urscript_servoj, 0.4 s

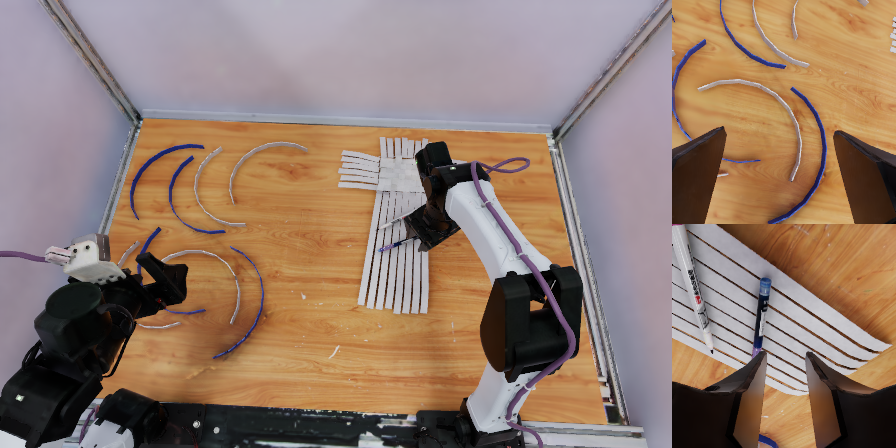R joints 11 113 90 -63 8 68, 366 -219 77, 9 -11 -99, -83 -55 -2, 31. L joints -16 34 39 -32 -16 -27, 240 265 211, 89 2 -46, 17 -94 28, 87. Camera 49 -48 855, 41 1 -91, 2 -100 0
servoj([0.1951, 1.9733, 1.5681, -1.0931, 0.1314, 1.1809]) # right
rq_move(165) # right
servoj([-0.2866, 0.6008, 0.6761, -0.5605, -0.2747, -0.4653]) # left
rq_move(0) # left

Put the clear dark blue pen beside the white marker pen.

servoj([0.2612, 2.0337, 1.6589, -1.1684, 0.1748, 1.3976]) # right
rq_move(163) # right
